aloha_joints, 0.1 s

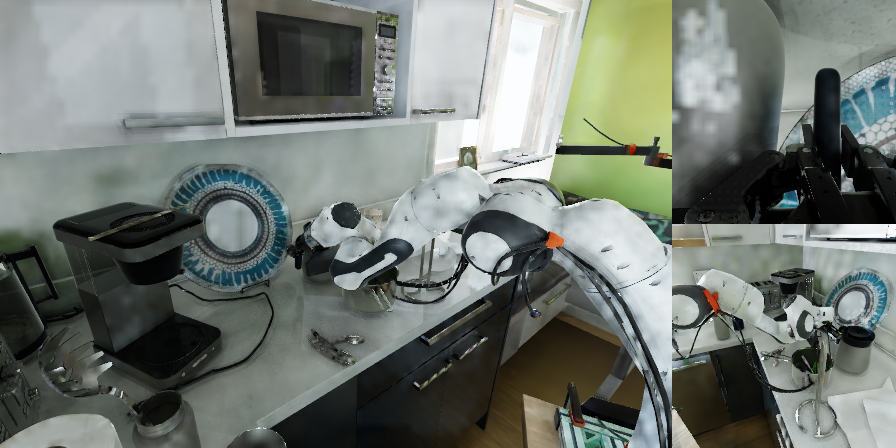R joints -9 43 -16 -84 -28 177 46, 843 -290 106, 68 -39 -62, 53 85 5, 22. Camera 320 515 574, 40 -84 -36, -90 -43 0
[-0.149, 0.752, -0.276, -1.460, -0.491, 3.094, 0.795, 0.25]

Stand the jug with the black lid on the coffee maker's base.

[-0.124, 0.691, -0.279, -1.495, -0.495, 3.063, 0.795, 0.00]
